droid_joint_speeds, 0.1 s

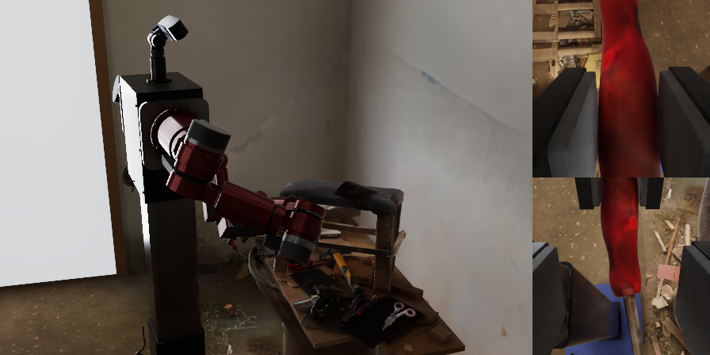R joints 155 -69 -25 115 38 -31 -151, 208 -49 168, -5 68 -73, 99 -3 -10, 40. L joints -74 -109 149 -110 -3 91 37, 208 19 144, -9 -60 -79, -100 3 9, 20. Camera -342 -1652 997, 36 87 -34, 93 -38 0

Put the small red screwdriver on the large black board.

[-0.06, -0.12, -0.04, -0.19, -0.03, 0.07, -0.01, 0.53, 0.00, 0.00, 0.00, 0.00, 0.00, 0.00, 0.00, 0.90]
